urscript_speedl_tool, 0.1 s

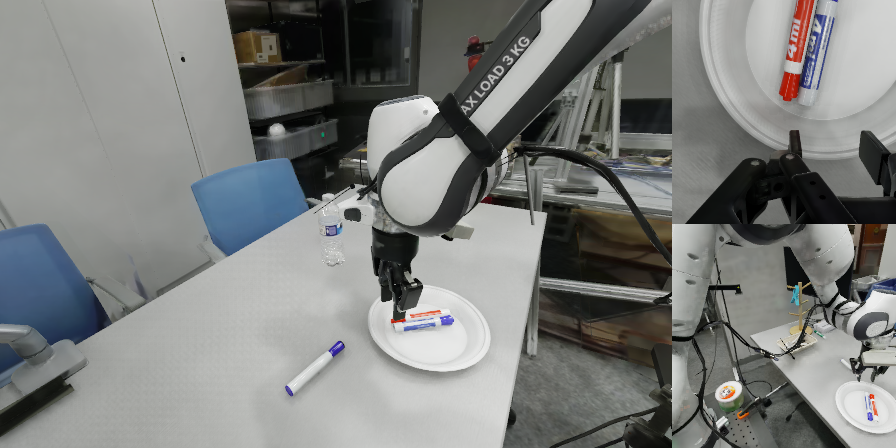R 76 383 431, -1 100 1, 30 1 -95, 48. Camera 469, -3 44 90, 100 7 0

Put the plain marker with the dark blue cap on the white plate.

speedl(in_tool([-0.128, 0.004, 0.011, 0.00, 0.01, -0.37]), a=5)
rq_move(119)
